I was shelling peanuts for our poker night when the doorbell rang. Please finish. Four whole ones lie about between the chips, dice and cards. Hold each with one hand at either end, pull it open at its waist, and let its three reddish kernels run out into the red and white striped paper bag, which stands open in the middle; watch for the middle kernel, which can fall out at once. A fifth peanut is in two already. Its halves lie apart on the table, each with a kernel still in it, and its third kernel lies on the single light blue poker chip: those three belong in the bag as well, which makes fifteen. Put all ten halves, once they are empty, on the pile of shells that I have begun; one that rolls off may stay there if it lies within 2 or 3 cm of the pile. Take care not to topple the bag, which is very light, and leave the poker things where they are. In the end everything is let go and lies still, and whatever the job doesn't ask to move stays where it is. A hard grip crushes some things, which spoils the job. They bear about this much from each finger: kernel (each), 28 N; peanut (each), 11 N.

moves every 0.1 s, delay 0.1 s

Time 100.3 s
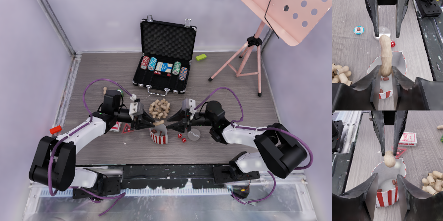C562 R500695342400506502502503600028 L489698342598520498498498400018

R485491505502501501500
R484490506503501502500
R484490507503501502500
R484491506503501502500
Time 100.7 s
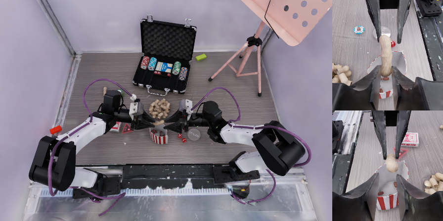C562 R497695342400507501502504600028 L489698342598520498498497400018

R486489506503501502500
R488487506504501503500
R491487506504501503500
R492489506503501503500
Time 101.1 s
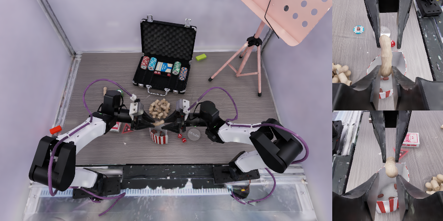C562 R495695342400507502502504600028 L489698342598520498498497400018

R493489505503501503500
R493488505503501503500
R494488504504501503500
R495490503503500502500
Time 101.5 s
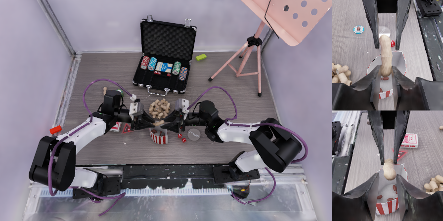C562 R494694343400506502503502600028 L489698342598520498498497400018

R498495502
R499498501
hold
hold
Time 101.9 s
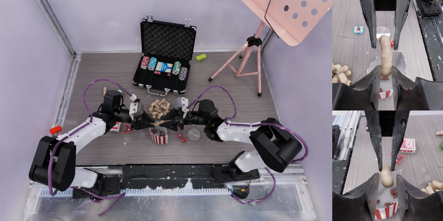C562 R493692344400505503503501600028 L489698342598520498498497400018

hold
R501501500500500500495
R501501499500500500495
R501501499500500500493
R501501499500500500493
R501501499500500500493
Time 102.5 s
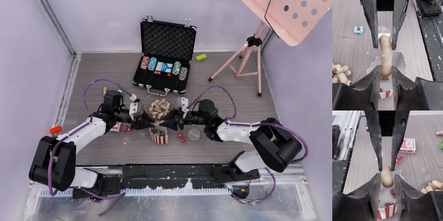C562 R493692344400505503503501600019 L489698342598520498498497400018

R501501499500500500494
hold
hold
hold
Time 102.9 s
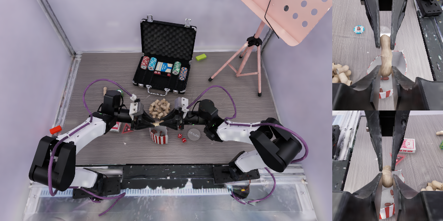C562 R493692344400505503503501600017 L489698342598520498498498400018

R501501499500500500507
R502499499 L499500500
R504498499 L498500500
R507495499 L497500500
R510493499 L495500499
R513490499 L494500499
R515489499 L493501500
R511496499499500492500 L495502500493498505500
R505507496497499483500 L499502499488498510500
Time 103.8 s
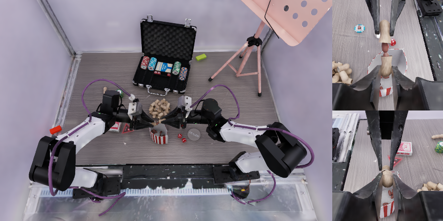C562 R496687344400503505504498600016 L487699342598521498499496400018

R500514495496499475500 L502501501484496514500
R498515496496499472500 L502500504482494517500
R499521495496500469500 L502504500480493518500
R503528495495501467500 L499507498477491519500
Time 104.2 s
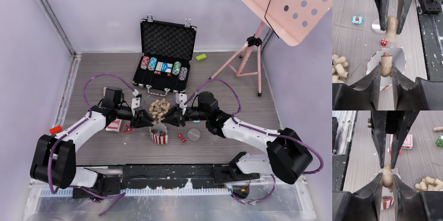C562 R494687344402521503503497600016 L488698343595532499504483401018

R505530495495501466500 L498506498461483517500
R506532496495501466500 L498503498446475515500
R507531496495501466500 L498502498434467513500
R508528496496501466500 L499500497428463512500
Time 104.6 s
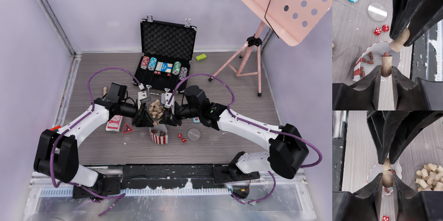C562 R492692344411546503502499600016 L488700343589545499525448418018

R509525495497501467500 L499497498426459512500
R509523495497501467500 L500495499426457511500
R511520495497501467500 L499494501427454511500
R511515495497501467500 L500494503427452511500
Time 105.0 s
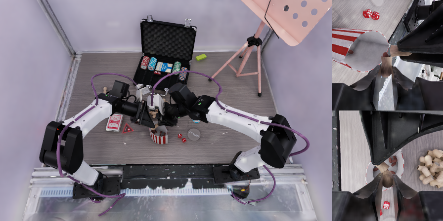C562 R490697344427568503502499600016 L488700342584554497553417482018

R513514495497501467500 L501492504429451510500
R515514492496501466500 L502492504429449509500
R517514490496500473500 L502493503430448508500
R519513488495499480500 L501495502431446508500
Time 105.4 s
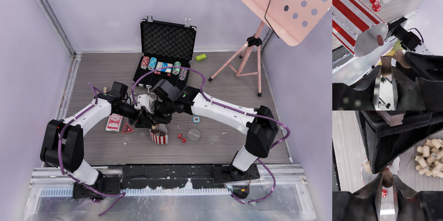C562 R488698346445584505503497600016 L488700343579562496552437558018

R520509487495499487500 L500493503433444509500
R516504489496499492500 L500490505435443510500
R510501492497499494500 L499492504452457508500
R508500493498499495500 L499497502468472506500
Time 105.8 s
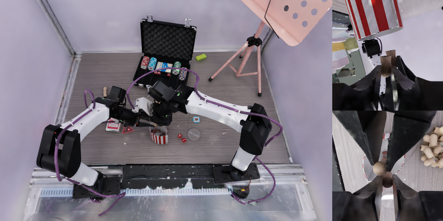C562 R491701344452588502503499600016 L488699345575566497514488598017

R509494497498502503500 L499501500499500502500
R509489502499506512500 L499501498524522498500
R514484512500509519500 L499500497544538496500
R518478521501511525500 L500499499556547494500
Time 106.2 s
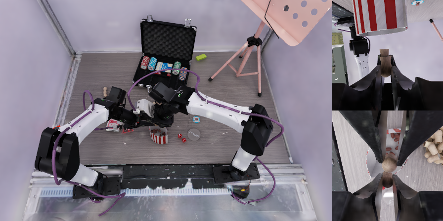C562 R495701343451587502505501600016 L488700344574567496520484597017

R515473532503512529500 L501493501563551491500
R511476536504512530500 L502490502568553490500
R504482538504510530500 L502490502570553489500
R499484540505509530500 L502492503572553489500
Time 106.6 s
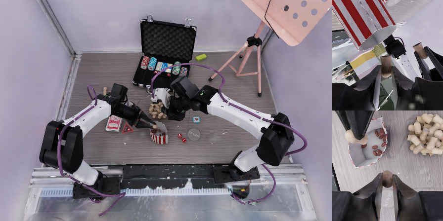C562 R503696353435575513520500598016 L488700343577563497554437556017

R490486543506508531500 L502492504573552489500
R484487544508508531500 L503493504574552489500
R475488542510508532500 L504492504575551489500
R470491541511509532500 L505490505576550488500
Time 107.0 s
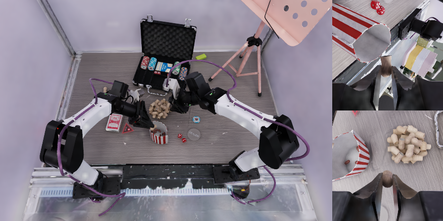C562 R503696366422557525531500595016 L487702342581559498558420484017

R465499537511509531500 L505486506578549487500
R465503535511510530500 L505484505579548487500
R466504531513511531500 L505487503579547488500
R467503528516512531500 L505489502579545488500
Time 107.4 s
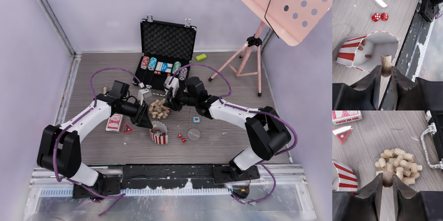C562 R495704375415539535539502592016 L486701342585552499529451418017

R471504522514509526500 L501490501558532497500
R478500519512507520500 L498489501539519503500
R485491516510505515500 L498487502522508507500
R491489512509504512500 L492491500512501510500
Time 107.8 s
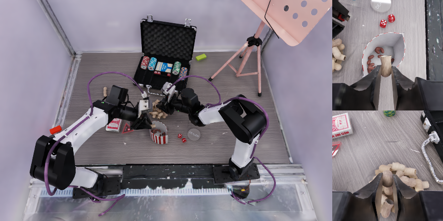C562 R488713379413525542544502590016 L485701342586551501506492400017

R494493507507503510500 L489492499506498512500
R496499504505502508500 L488490499505497511500
R497502502503501506500 L489488500505497510500
R499501501503501505500 L491488500504497508500
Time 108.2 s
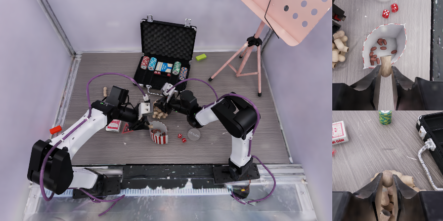C562 R486715381412519544545500589016 L482701341580560504509495401017

R500500501502501505500 L492489499503497509500
R500501500502501505500 L493488500503496510500
R501503499502501504500 L493488500502495512500
R501503499501501504500 L493487500502494511500
